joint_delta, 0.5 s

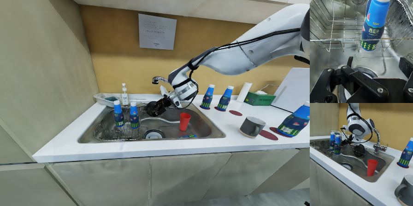R joints -7 42 27 -97 50 142 65, 677 317 41, 9 75 -66, 100 -8 6, 87. Camera 122 382 379, 89 -13 -43, -12 -99 5

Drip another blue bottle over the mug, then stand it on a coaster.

R504537545525577542497501
